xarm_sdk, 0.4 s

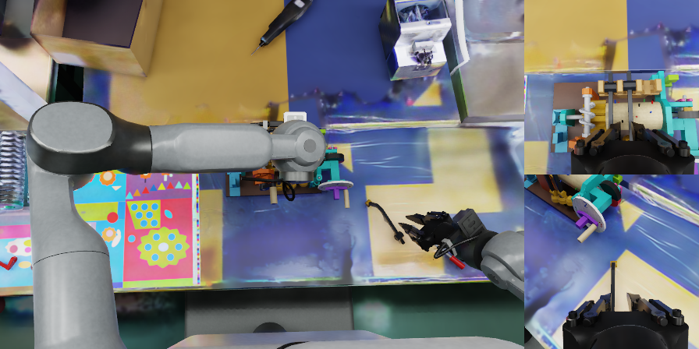R 298 -315 91, 36 31 -88, 64 -77 -1, 25. L 447 -49 133, 27 -1 -96, -1 -100 1, 17. Camera 136 23 1135, 26 -1 -96, -3 -100 0
right.set_servo_cartesian([298.4, -314.5, 91.0, -179.4, -28.5, 39.5])
right.set_gripper_position(236)
left.set_servo_cartesian([446.6, -49.3, 133.2, 179.6, -15.7, -0.5])
left.set_gripper_position(165)

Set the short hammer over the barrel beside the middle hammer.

right.set_servo_cartesian([292.1, -308.7, 85.7, -180.0, -26.2, 38.6])
right.set_gripper_position(243)
left.set_servo_cartesian([444.4, -44.6, 145.2, 178.9, -16.5, -1.8])
left.set_gripper_position(170)
